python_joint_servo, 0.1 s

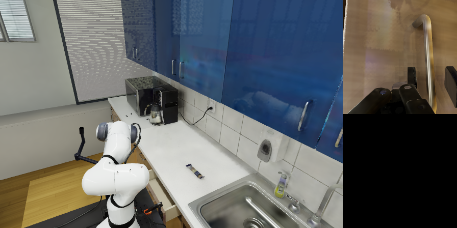R joints 72 71 16 -103 -67 92 75, 193 316 -120, 76 -57 -30, -38 -2 -93, 31. Camera -70 -620 941, 41 81 -42, 89 -45 0
arm.servo_j([1.264, 1.243, 0.273, -1.803, -1.163, 1.598, 1.303])
arm.gripper.move(0.031)

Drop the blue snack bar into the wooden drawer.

arm.servo_j([1.265, 1.237, 0.276, -1.806, -1.161, 1.595, 1.301])
